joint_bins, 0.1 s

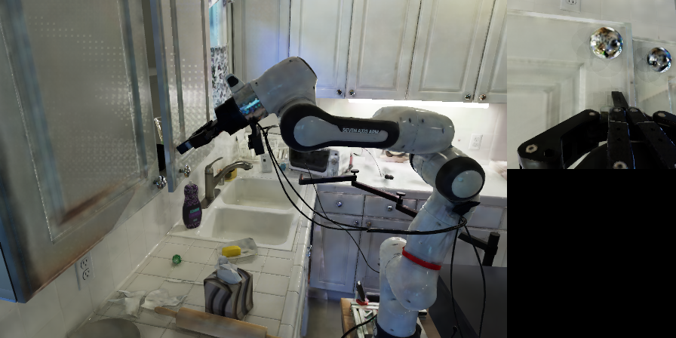R joints -1 -22 8 -105 2 141 2, 599 100 582, 84 9 -54, -11 99 0, 0. Camera 358 871 811, 9 -94 -34, -100 -9 0

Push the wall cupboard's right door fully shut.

128 129 128 129 128 128 129 2
